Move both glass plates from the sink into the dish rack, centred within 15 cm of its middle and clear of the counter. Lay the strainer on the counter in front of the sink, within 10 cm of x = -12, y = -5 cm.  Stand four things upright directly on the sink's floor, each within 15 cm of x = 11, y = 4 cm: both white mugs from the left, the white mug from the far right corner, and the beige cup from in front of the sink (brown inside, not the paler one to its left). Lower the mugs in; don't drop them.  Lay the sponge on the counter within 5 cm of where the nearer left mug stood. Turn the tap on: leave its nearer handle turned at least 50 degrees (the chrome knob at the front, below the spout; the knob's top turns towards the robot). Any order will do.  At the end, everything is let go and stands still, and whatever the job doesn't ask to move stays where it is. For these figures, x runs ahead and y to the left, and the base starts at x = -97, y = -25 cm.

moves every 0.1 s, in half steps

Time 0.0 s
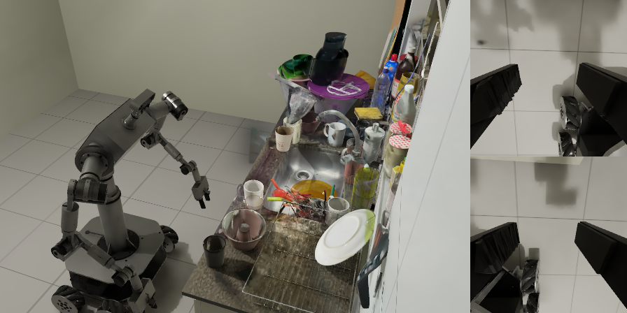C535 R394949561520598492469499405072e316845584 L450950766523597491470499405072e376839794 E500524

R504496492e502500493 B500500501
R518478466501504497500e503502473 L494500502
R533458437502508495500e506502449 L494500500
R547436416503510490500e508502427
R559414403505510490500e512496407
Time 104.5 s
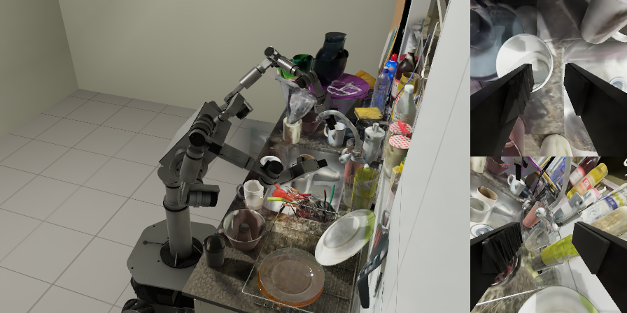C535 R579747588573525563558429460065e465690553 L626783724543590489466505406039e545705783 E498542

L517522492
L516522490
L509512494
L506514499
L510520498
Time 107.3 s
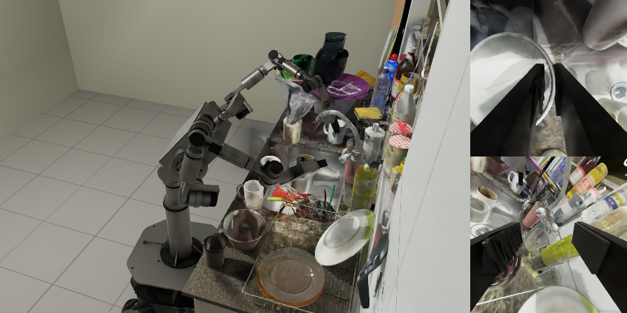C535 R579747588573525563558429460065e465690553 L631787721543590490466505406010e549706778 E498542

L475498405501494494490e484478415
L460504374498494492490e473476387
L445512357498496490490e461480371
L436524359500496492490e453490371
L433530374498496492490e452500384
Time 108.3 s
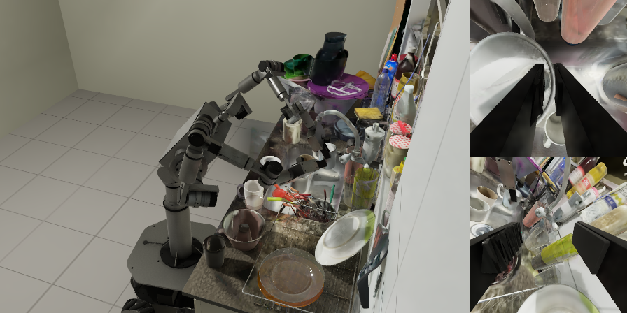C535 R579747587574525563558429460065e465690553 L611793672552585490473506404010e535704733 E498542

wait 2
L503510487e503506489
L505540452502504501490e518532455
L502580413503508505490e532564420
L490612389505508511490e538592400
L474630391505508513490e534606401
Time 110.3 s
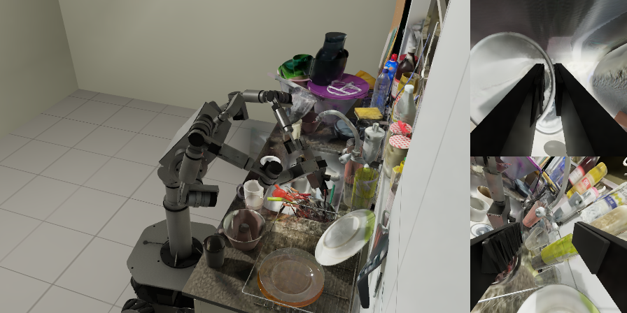C535 R579747587574525563558429460065e465690553 L607827642543589489464505407010e543730708 E498542

L500506500
L498504500500498500528
L498500500500498500528
L500500502500500500511
hold
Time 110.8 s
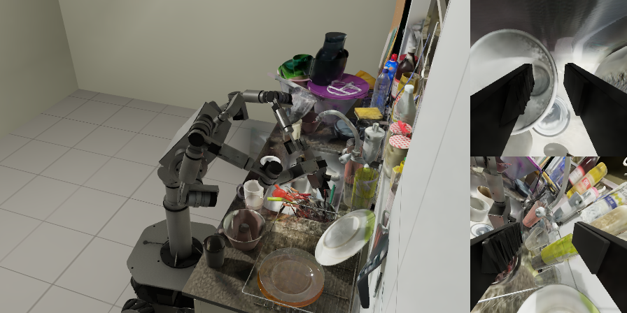C535 R579747587574525563558429460065e465690553 L607827642544589489465505406038e543730708 E498542

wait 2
L494490501
L490478502
L488474503
L492480502e505490511
L492480502e507492511
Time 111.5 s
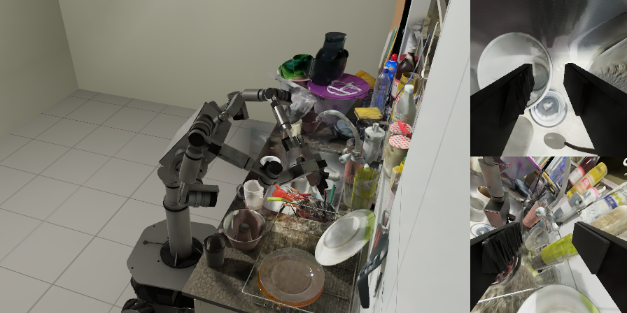C535 R579747587574525563558429460065e465690553 L604823642544589489465506407038e542727709 E498542

L485478499
L488476503
L490478502
L496488501
hold
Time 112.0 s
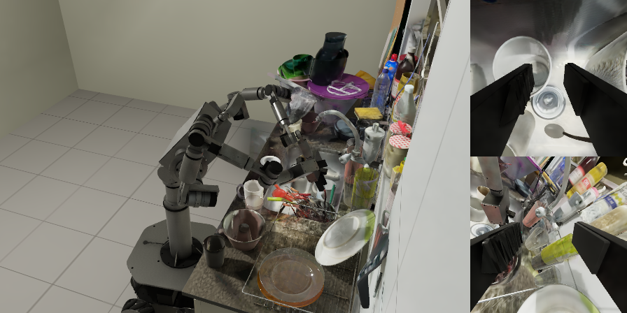C535 R579747587574525563558429460065e465690553 L602818643544589489465506407038e541723711 E498542

hold
hold
L508494508501498498500e503498503
L530474532502494491500e505484519
L553448559500490484500e506464542
L565426583499486478500e507448562
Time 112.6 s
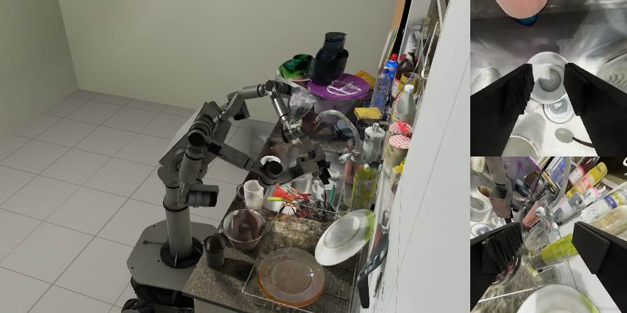C535 R579747587574525563558429460065e465690553 L610811652552585492471509405038e542718717 E498542

L569410598496484474500e505440579
L564402602493486473500e502438592
L549402599491490473500e495442600
L530410589488492478500e490448601
L514422575485494481500e486456596
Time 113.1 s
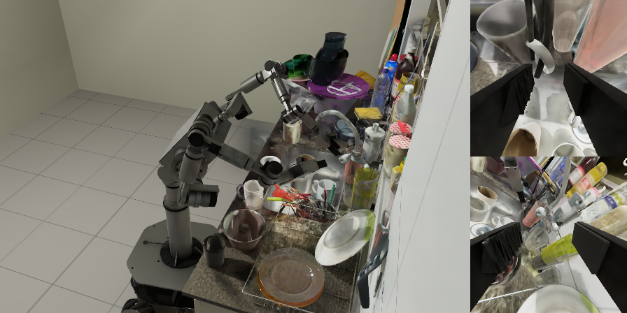C535 R579747587574525563558429460065e465690553 L623789676570571493483507402038e542705739 E498542

L502438557486498485500e486468586
L495456540489500490500e489478566
L495474522492500494500e491488541
L498492509e496496515
hold
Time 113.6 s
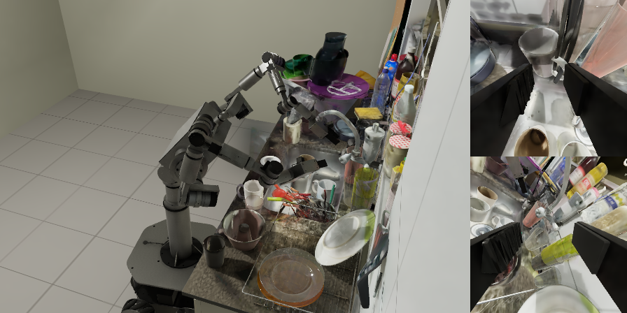C535 R579747588574525563558429460065e465690553 L622779686576564488485500401038e540700754 E498542

hold
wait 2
L527494510495498497500e511504512
L583486538489492488500e532516531
L616486565486488483500e546526545
L588498557489492488500e536522537
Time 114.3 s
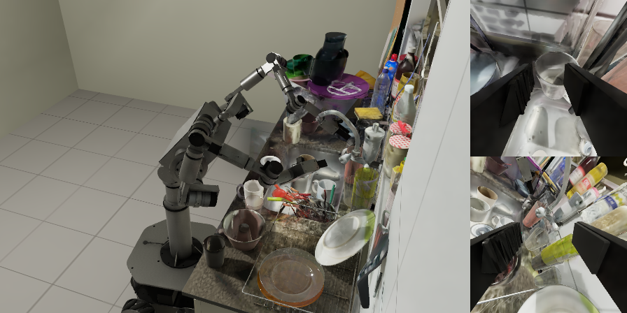C535 R579747588574525563558429460065e465690553 L639776695582556488490493401038e546703760 E498542

L536502528497496495500e514510515
L508502508
L500502500
hold
hold
hold
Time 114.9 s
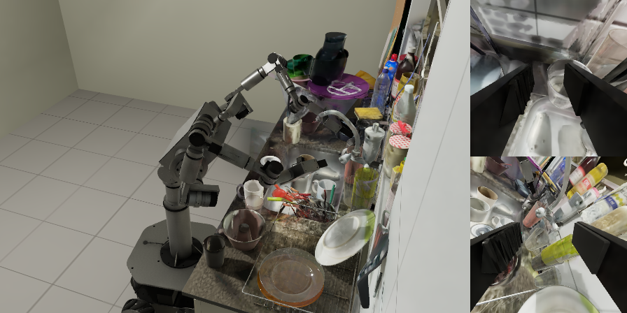C535 R579747588574525563558429460065e465690553 L642776698583555488491492401038e548704762 E498542

L507508496500500502512
L515518494499500504512
L518522496
L516524496501502504500
L516524496
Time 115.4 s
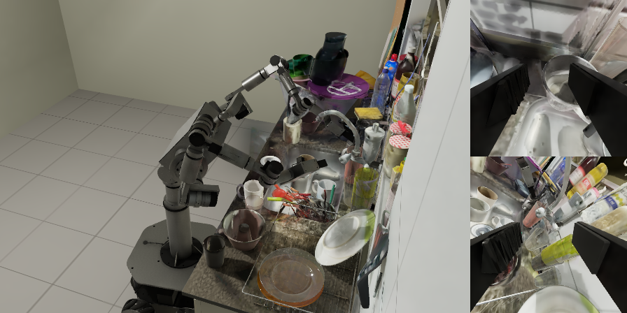C535 R579747588574525563558429460065e465690553 L645781695581557487490492401050e551707760 E498542

L514516497
L508516498501500512500
L508520500503502520500
L510518498500500518500
L508516498500500516500
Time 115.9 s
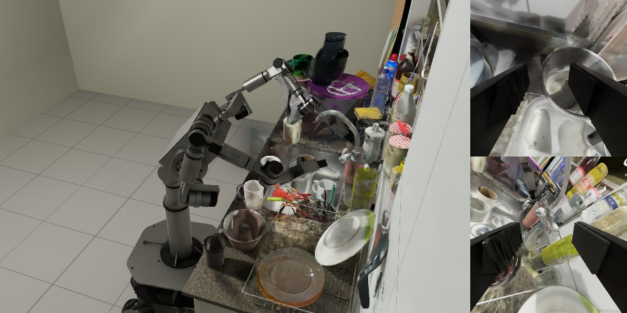C535 R579747588574525563558429460065e465690553 L648786695573567487490492401050e555710759 E498542

L503516497501502520500
L504516499502502524500
L503516497499500523500
L501512498500500516500
L502506500501502514500
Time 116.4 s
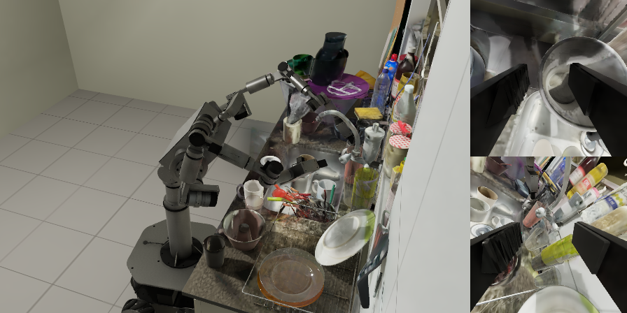C535 R579747588574525563558429460065e465690553 L649789695560579488490492401050e561715759 E498542

L501502498500502508460
L501500498498500500460
L500502500500500500476
L500500500500500500487
L500498500500500500488
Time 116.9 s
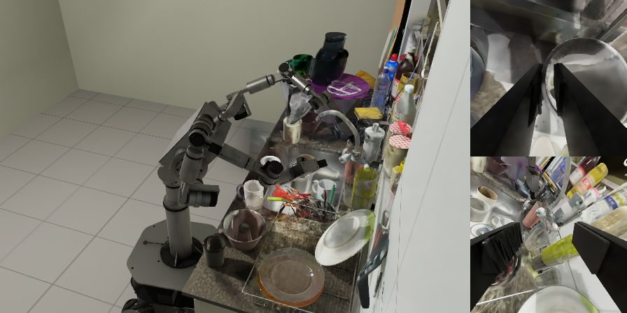C535 R579747588574525563558429460065e465690553 L650789695557581487490491401012e562717759 E498542

L500500500500500500488
L500500500500500500488
L496492501
L496484501
L491480504
L483478506
L488484503
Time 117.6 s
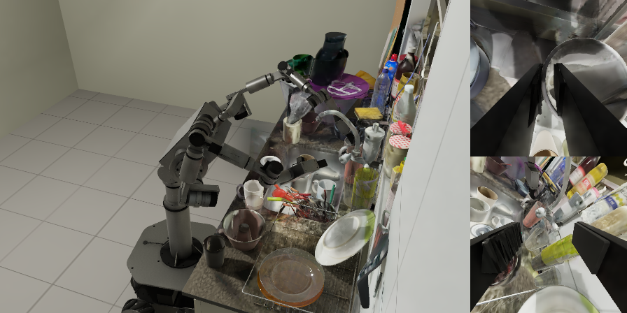C535 R579747588574525563558429460065e465690553 L646786696556582488490492401012e560715760 E498542

L496494501
hold
hold
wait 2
L489494498e492492502
L459480500503500497490e476474510
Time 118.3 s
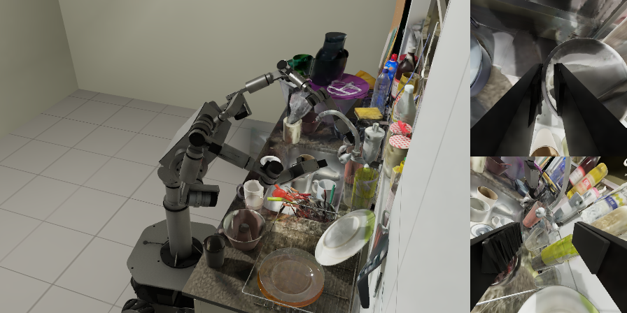C535 R579747588574525563558429460065e465690553 L645786696556582488490492401012e560714761 E498542

L429470505506500492490e457458518
L415470514506500492490e446452525
L423474523506498492490e446458525
L451484520505498495490e465474517
L481494509e485490508
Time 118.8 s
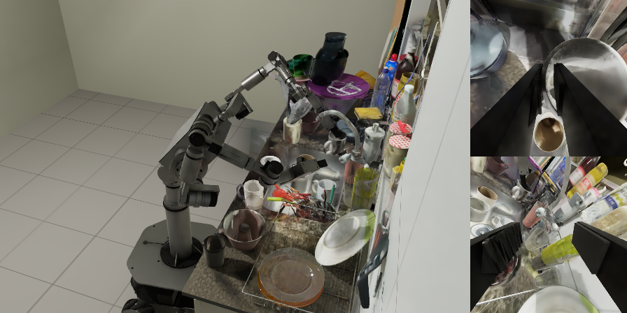C535 R579747588574525563558429460065e465690553 L627780700561579493492498400012e548704766 E498542

hold
hold
hold
hold
L495508495e497498497
L484532485498500499490e492496485
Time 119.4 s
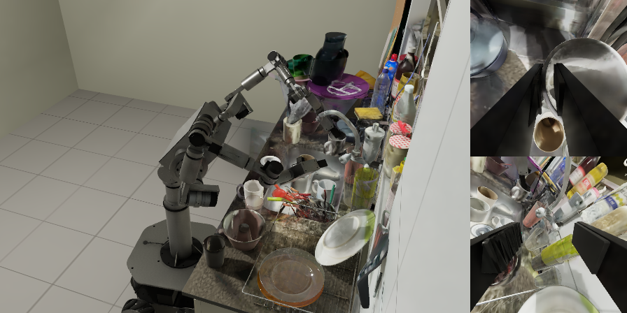C535 R579747588574525563558429460065e465690553 L626781699561579493492497400012e547703765 E498542

L470560478496500499490e486492475
L457580482495500503490e484490467
L449588492495498505490e481492465
L451576501498498507490e484494469
L466548506e489496480
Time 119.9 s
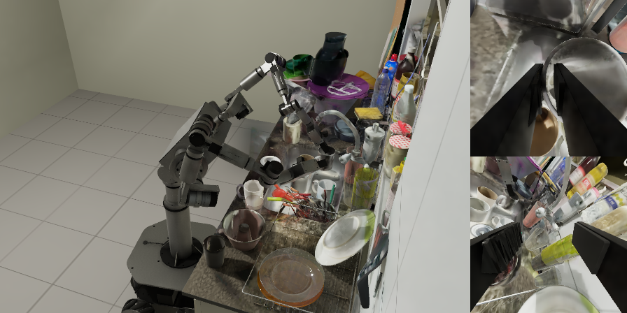C535 R579747588574525563558429460065e465690553 L614801696558581489493492401012e544702758 E498542

L489516505e496498493
hold
hold
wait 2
L518526496e512510483
L549586488e536536442
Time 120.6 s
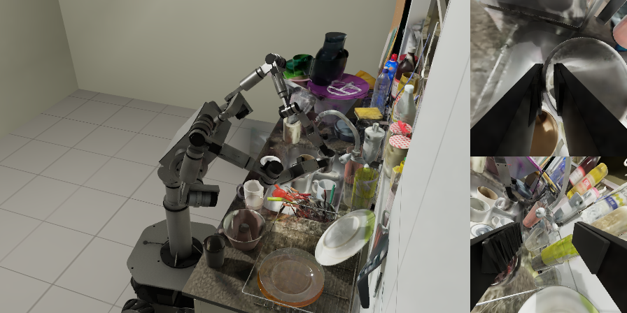C535 R579747588573525563558429460065e465690553 L615804695558580488493491401012e544702756 E498542

L553638489500504502490e550558416
L529626501503506505490e540552433
L509558510505502503490e518524471
L503508503
hold
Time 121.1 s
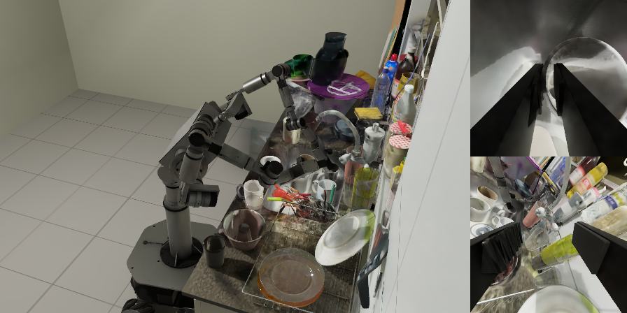C535 R579747588574525563558429460065e465690553 L622826694557581488491492401012e552712743 E498542

hold
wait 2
L500508498
L499518496
L498518499
L498514500
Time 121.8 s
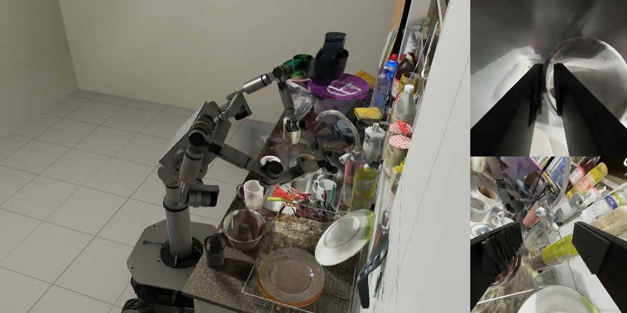C535 R579747588574525563558429460065e465690553 L622828693557581488491491401012e553713741 E498542

L500508500
L500504500
L500504502500502502527
L500500502500502502527
L500500502500500500510
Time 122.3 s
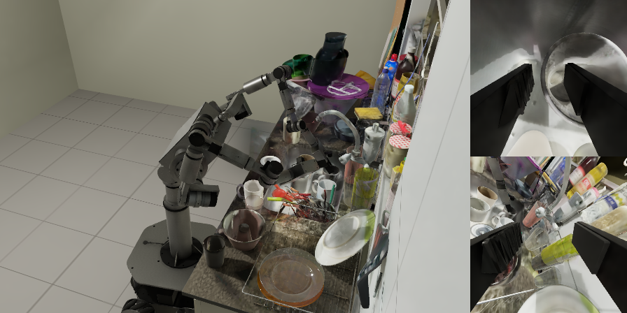C535 R579747588574525563558429460065e465690553 L623829693557581487490491401038e553713741 E498542

hold
hold
hold
L496488501
L490476502
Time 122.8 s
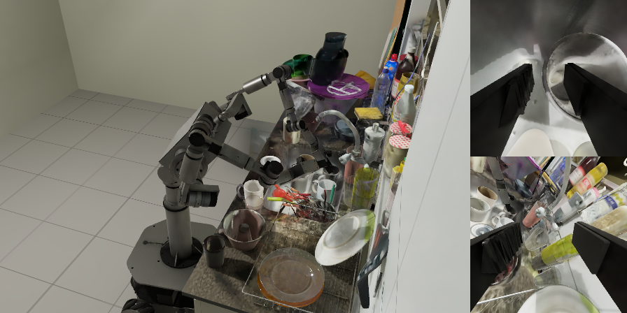C535 R579747588574525563558429460065e465690553 L622828693557581487490492401038e552713741 E498542

L490474500
L494480499
L492480502
L490476502
L490474500
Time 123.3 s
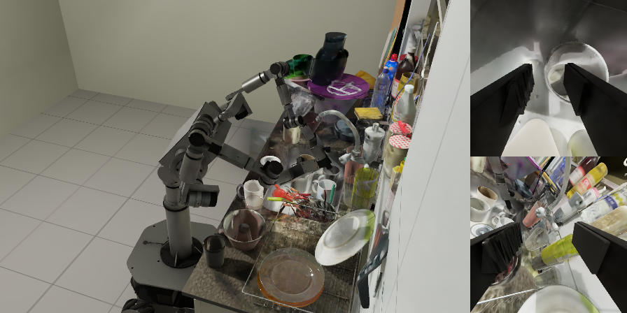C535 R579747588574525563558429460065e465690553 L620823694557581488490492401038e549709744 E498542

L492478502
L496486501
L498496500
hold
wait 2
L504494499501502498500e497498497
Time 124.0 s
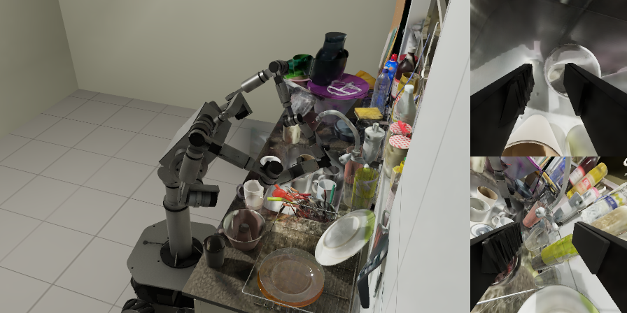C535 R579747588574525563558429460065e465690553 L619820694557581487490492401038e547707745 E498542

L512482499506506492500e491494496
L523466501511514485500e485490496
L531450501515522478500e476486495
L537436501522526470500e470482495
L541422500527530467500e463480492
